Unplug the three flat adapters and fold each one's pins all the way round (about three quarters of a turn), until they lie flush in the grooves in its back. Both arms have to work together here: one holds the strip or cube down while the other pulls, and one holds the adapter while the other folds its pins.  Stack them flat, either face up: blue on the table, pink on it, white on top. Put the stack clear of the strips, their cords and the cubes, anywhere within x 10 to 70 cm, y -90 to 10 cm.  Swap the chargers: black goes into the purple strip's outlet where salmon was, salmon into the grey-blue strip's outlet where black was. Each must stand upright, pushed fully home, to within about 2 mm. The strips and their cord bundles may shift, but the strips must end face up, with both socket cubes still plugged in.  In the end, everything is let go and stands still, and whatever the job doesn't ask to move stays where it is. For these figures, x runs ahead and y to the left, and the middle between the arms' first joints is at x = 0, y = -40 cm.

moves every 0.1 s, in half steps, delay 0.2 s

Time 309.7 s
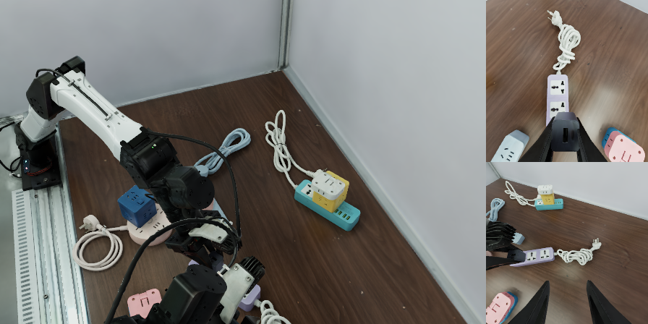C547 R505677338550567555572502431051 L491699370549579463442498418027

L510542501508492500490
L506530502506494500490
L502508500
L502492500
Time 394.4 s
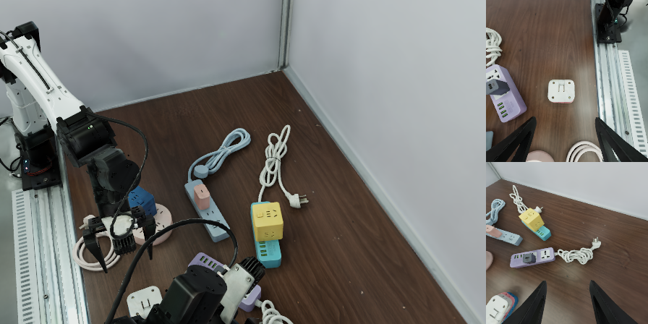C547 R505677338551566555572502431059 L451691366524575439408497460082

L515454487487502487500
L505494490496502496500
L500516496
L498520500
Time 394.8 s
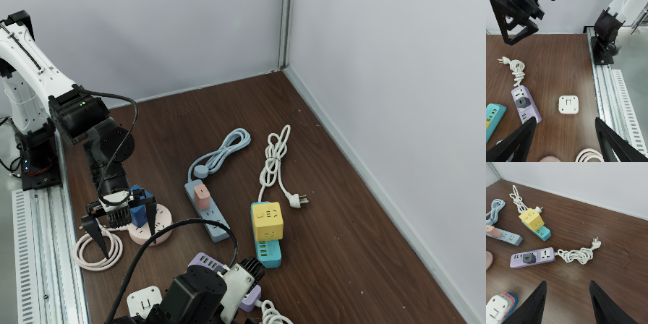C547 R505677338551566555572502431059 L455676364532564430408503461082

L498522500
L498522500
L498522502
L498522502
L498520502
L498518502
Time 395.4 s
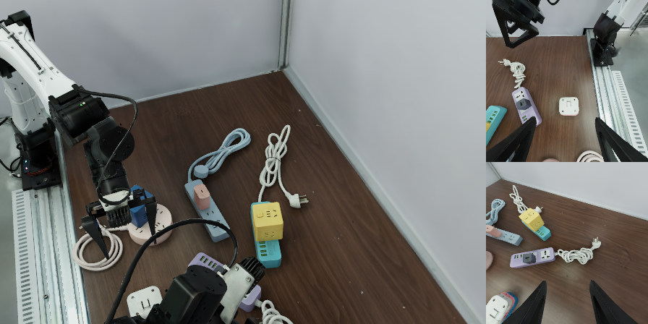C547 R505677338551566555572502431059 L455676364532563429408503461082

L498512502
L498506502
hold
hold
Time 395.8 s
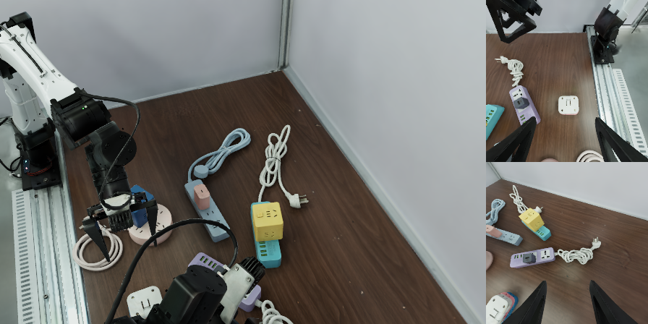C547 R505677338551566555572502431059 L455678364531565430408502461082

hold
hold
hold
hold
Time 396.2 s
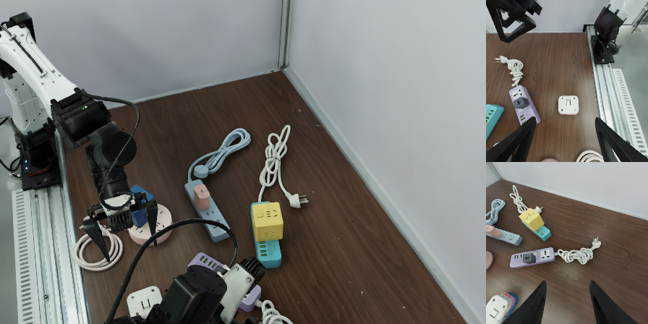C547 R505677338551566555572502431059 L455678364531565430408502461082

hold
hold
hold
hold
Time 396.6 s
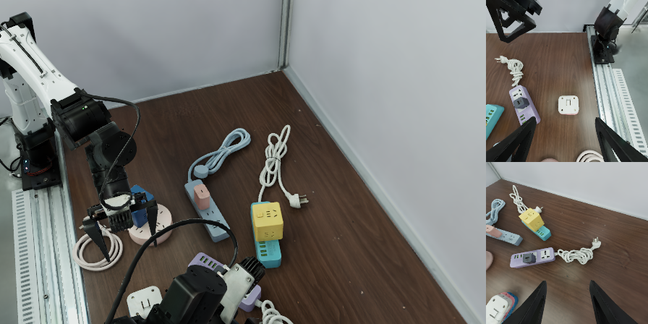C547 R505677338551566555572502431059 L455678364531565430408502461082

hold
hold
hold
hold
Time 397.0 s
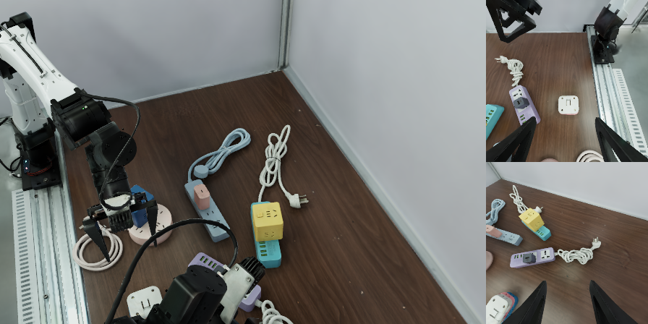C547 R505677338551566555572502431059 L455678364531565430408502461082

done
